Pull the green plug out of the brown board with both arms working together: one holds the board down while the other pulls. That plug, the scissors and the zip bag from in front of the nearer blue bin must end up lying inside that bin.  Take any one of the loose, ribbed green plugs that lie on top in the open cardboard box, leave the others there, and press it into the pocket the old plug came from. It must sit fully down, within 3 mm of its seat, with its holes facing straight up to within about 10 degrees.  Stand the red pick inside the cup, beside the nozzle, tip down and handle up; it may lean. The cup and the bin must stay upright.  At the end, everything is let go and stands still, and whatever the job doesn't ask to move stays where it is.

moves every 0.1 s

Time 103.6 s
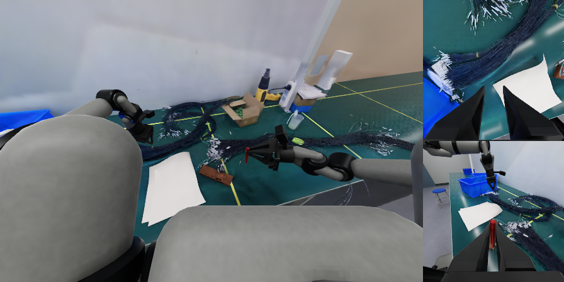C547 R531597327406521527527499596011e617533259 L426616357504598520597501476034e413551274

B515488495
B515487495
B515487495
B515487496
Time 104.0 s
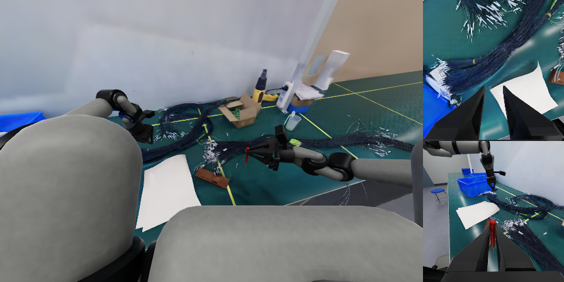C546 R533594328406521526526499596011e619530260 L428614358504598520597501477034e415549275

B515488496
B515488496
B515488495
B515488495
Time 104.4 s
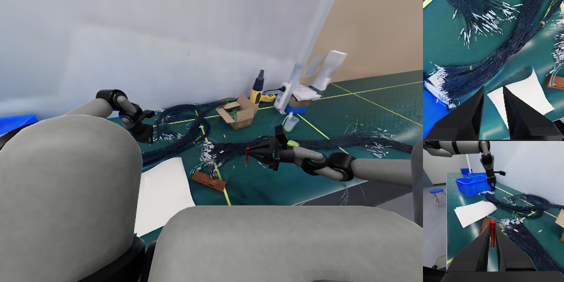C545 R533592331406521527527499596011e619528262 L429612361504598520597501476034e415547279

B515487495
B515487496
B515487496
B515488496
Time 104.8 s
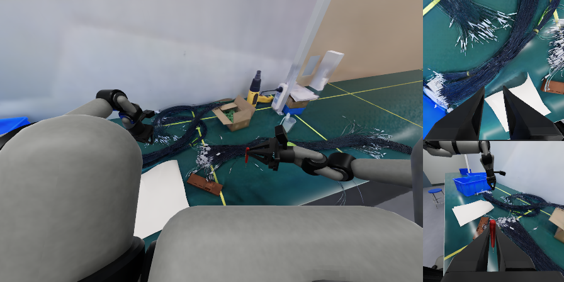C546 R533596328406521526527499596011e619532260 L428616358504598520597501476034e415551275

B515488496
B514488495
B514488495
B514487495
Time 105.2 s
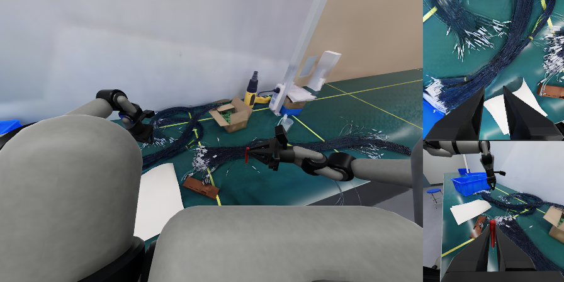C547 R532596329406521527527499596011e618533260 L427616359504598520597501476034e414551276

B515487496
B515487496
B515488496
B515488496
